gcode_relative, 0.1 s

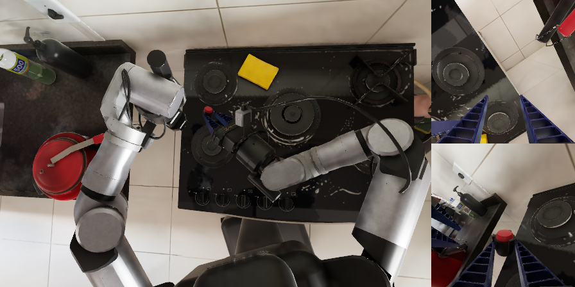R 462 -15 117, 87 46 -20, 23 -72 -65, 32. L 477 96 162, -1 21 -98, 79 60 12, 52. Camera 280 -100 896, 11 12 -99, -31 -94 -15

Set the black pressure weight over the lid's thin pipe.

T1 G91 G1 X-3.9 Y3.1 Z0.2 A0.2 B-0.9 C0.6 S0.0
T2 G91 G1 X-2.3 Y-3.9 Z0.0 A-0.9 B0.5 C0.3 S51.9
